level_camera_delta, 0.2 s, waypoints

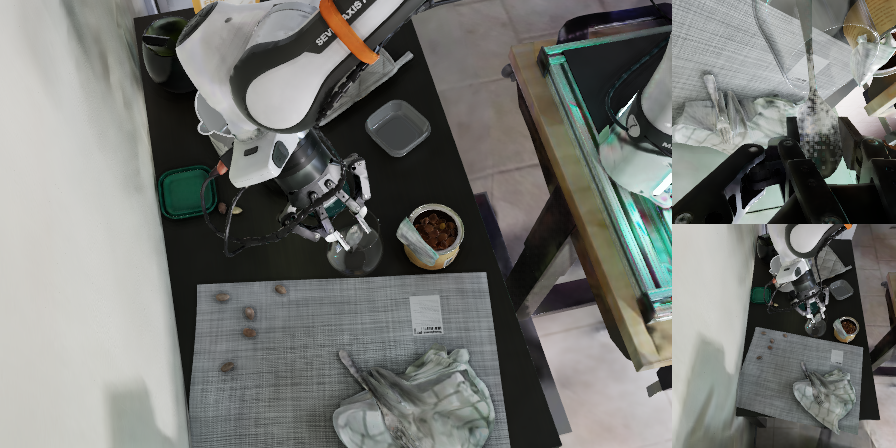R 23 886 413, 52 75 -40, 77 -22 59, 34. Camera 1039, 0 90 43, 100 0 0

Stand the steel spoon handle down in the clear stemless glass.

R500500500500500500520
